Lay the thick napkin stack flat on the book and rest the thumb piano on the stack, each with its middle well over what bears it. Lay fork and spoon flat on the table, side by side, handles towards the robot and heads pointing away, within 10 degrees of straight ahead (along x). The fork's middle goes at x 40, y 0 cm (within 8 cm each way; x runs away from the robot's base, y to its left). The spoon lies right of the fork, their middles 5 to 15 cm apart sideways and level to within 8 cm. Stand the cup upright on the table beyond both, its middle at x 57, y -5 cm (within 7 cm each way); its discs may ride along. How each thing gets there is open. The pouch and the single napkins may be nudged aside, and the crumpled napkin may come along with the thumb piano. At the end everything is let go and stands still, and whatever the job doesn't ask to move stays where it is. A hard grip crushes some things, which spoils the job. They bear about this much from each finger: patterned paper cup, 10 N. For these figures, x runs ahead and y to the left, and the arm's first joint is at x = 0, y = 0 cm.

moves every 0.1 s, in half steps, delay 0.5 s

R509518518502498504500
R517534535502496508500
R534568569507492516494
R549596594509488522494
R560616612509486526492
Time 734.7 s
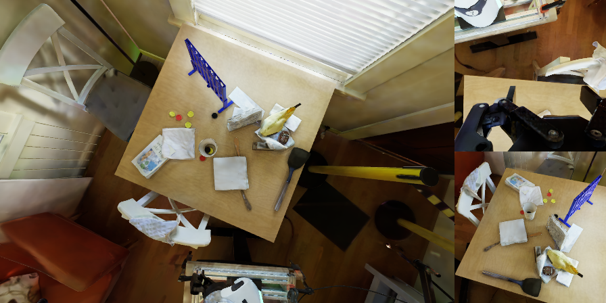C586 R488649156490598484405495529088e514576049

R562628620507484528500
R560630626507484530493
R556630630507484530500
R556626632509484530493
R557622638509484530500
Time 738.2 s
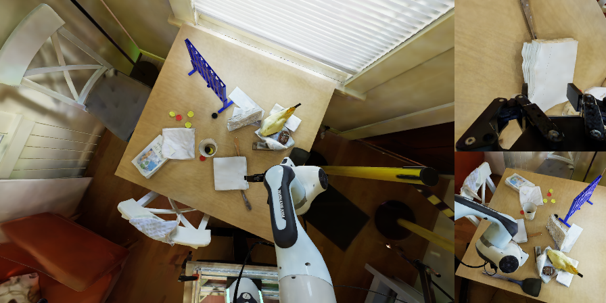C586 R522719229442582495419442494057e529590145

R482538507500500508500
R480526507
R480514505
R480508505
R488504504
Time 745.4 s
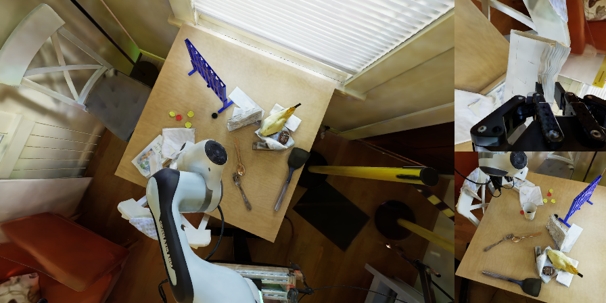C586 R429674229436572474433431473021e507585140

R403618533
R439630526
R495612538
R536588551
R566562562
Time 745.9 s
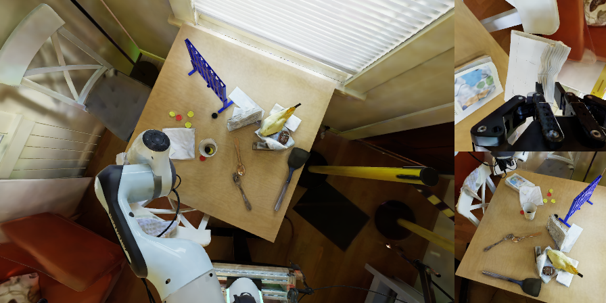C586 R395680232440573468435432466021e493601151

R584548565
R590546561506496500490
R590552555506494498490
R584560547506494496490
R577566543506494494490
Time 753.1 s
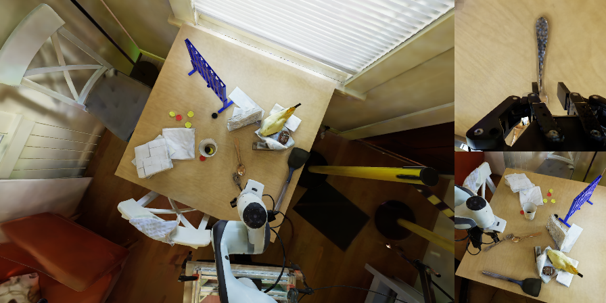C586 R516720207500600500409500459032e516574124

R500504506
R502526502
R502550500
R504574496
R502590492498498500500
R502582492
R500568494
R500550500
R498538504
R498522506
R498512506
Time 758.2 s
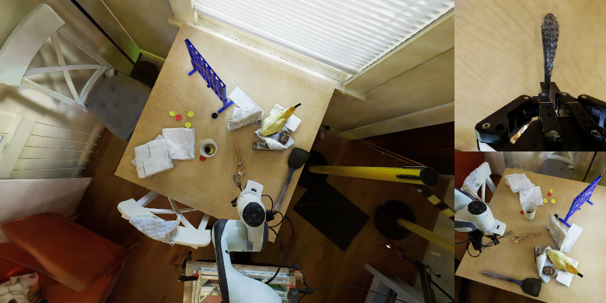C586 R516727206500600500408500461010e515576128

R483532469504532502491
R494534486504518502491
R500538496504512502491
R500530500502508502491
R498522502502506504491
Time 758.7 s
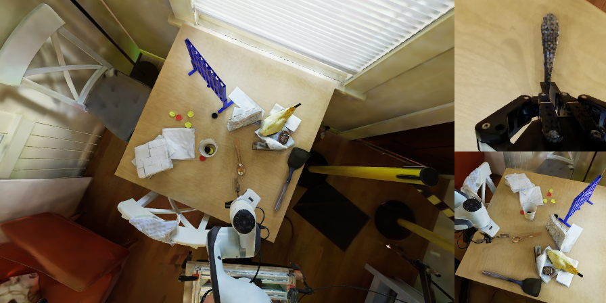C586 R510732198501600498400501492010e512576128

R496512504502504504523
R494506506502504504523
R494504506502502504522
R494504506502502504519
R496504506502500502510
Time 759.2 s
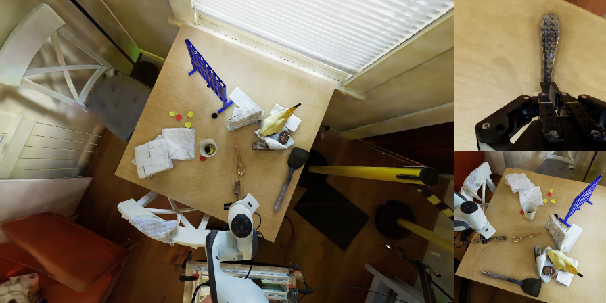C586 R509737193502600499400502505009e511578130

R500504504
R502504502
R502504502
hold
hold
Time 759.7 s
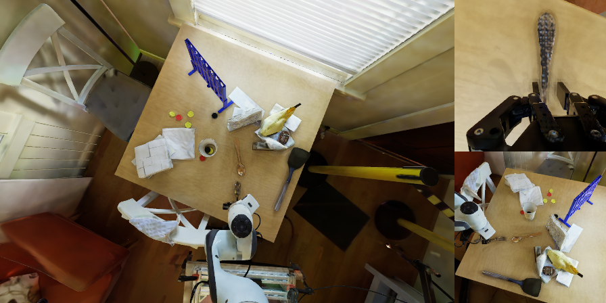C586 R508738194501600500400501507031e510578131

hold
hold
hold
hold
hold
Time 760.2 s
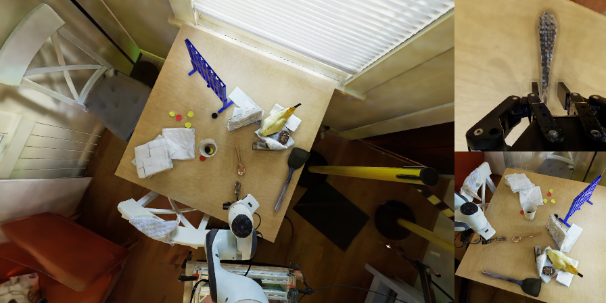C586 R508738194500600500400500506032e510578132

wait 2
R500476500
R500452500
R501418518
R503390534498496500500
R508398574498492500500
R514418608500488498500
R518450631498484498500
R525478645496482496500
R529498655496480494500
R527510661496480494500
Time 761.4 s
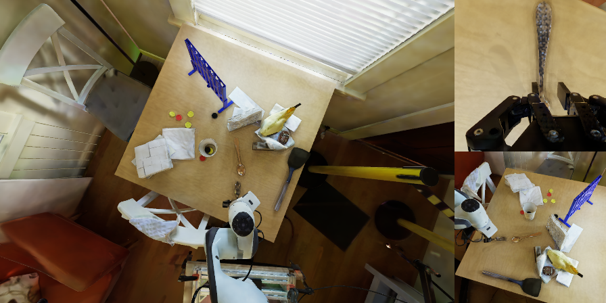C586 R508733197499600500400499506032e511576128

R521514659494480496500
R519514655494482496500
R516510630494486496500
R515510604496488496500
R512508564496492496500
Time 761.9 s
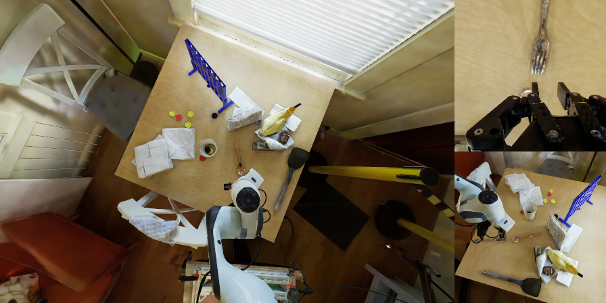C586 R510719223498600502400498496032e512579132

R509506532496494496500
R508502512496498496500
R506500502
R508498498
R508498498
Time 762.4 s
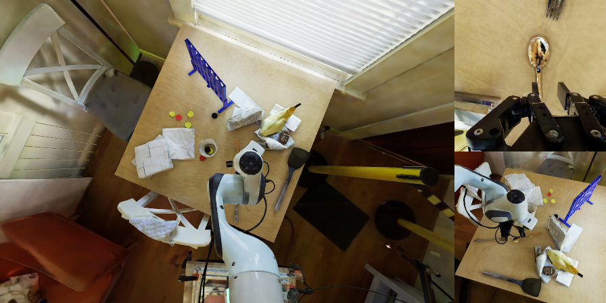C586 R512720247498600502401499487032e512590146

R508498498
R508498498
R506500500
hold
hold
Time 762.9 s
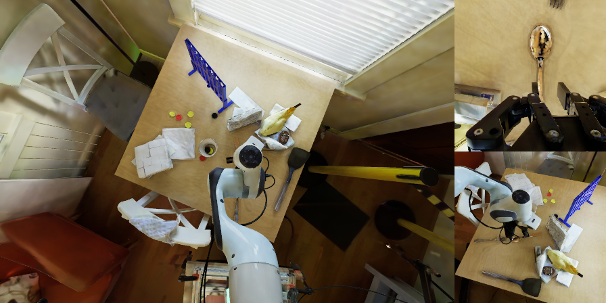C586 R512721251498600501401499486032e512593149

hold
hold
hold
hold
hold
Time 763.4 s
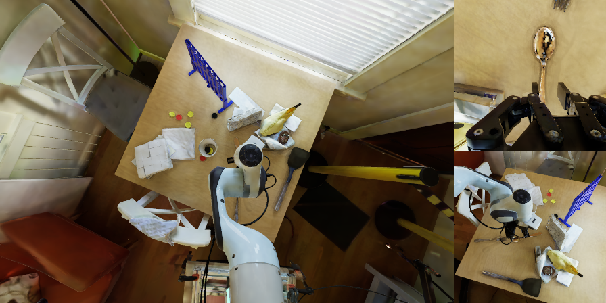C586 R513721250500600500401500485032e512593149

hold
R498524498
R498546498500498500500
R496572500
R496588504
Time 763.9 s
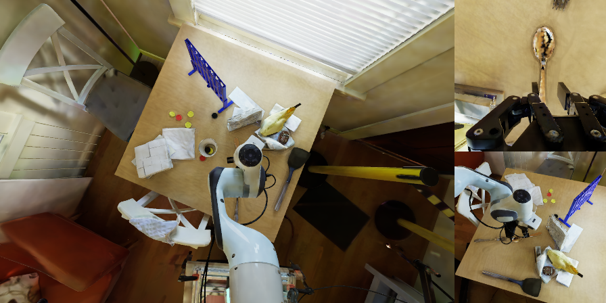C586 R513721250500600500401500486032e512593150

R498580508
R498566510
R500548514
R500534514
R500520512
R500510512
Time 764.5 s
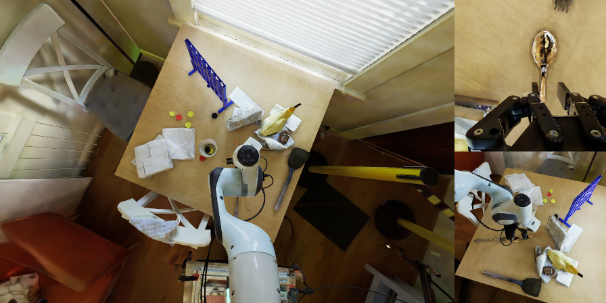C586 R512730249500600498401500485032e512597152

R498504510504498502468
R498500508504498502468
R498500508504498502472
R500502506504498502481
R500502504504498502491
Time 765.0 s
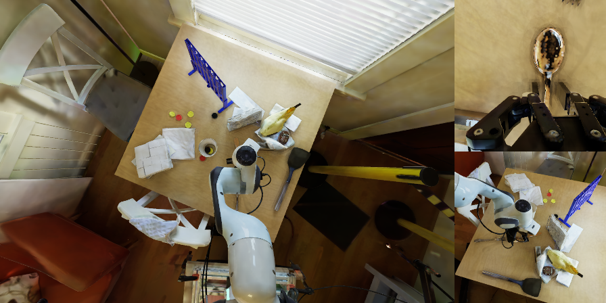C586 R512739249501600498401500485032e512602156

R500502502502498500493
R500502500502498500493
R500502498500498500493
R500502496
R500502496
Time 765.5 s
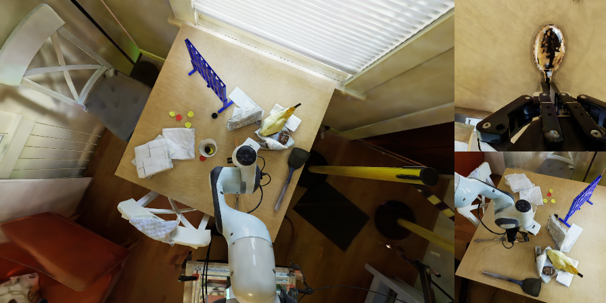C586 R512739250500600499401500485008e512602156

R500502496
R500502496
R500478496
R500454496
R500432496
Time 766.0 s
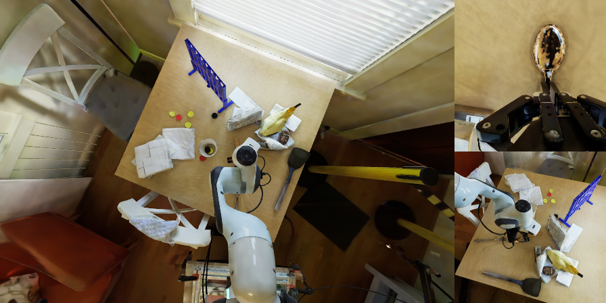C586 R512739251500600500401500485008e512602157

R500414496
R500424490
R502442486
R501462482
R503476480
R503480480
R503480482
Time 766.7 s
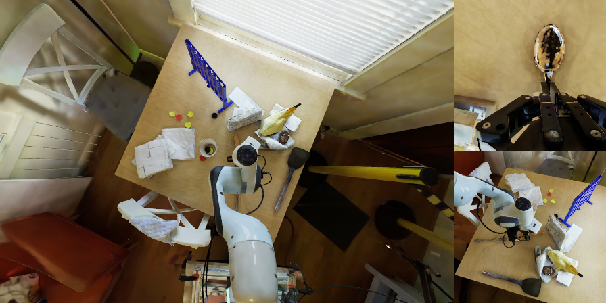C586 R512734252500600501401500484008e512600155

R503478484
R502482490
R502488492
R500496496
hold
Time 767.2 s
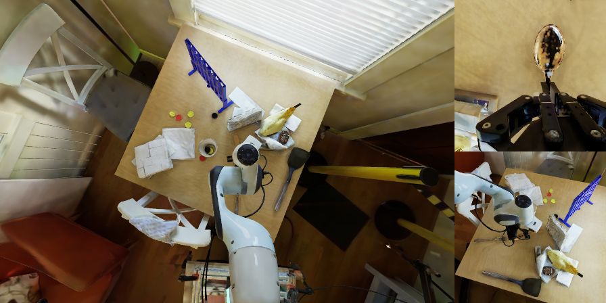C586 R512730252500600501401500484008e512598154

R502506502
R502504504
R502504506
R500504506
R500504506
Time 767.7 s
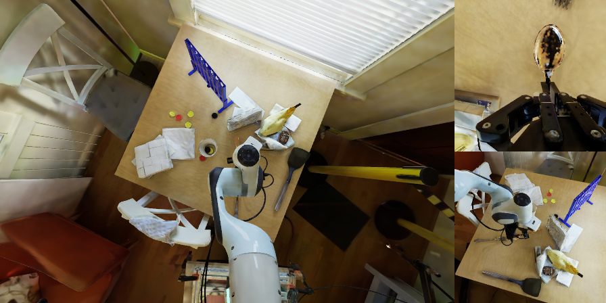C586 R512727250500600499401500484008e512596152

R500504506
R500502506
R500504506
R502486494502488500493
R505468482502474500493
R511432456502448502493
R514400432500428502493
R517396409500408504493
R521404395498396504492
R518436389498390504493
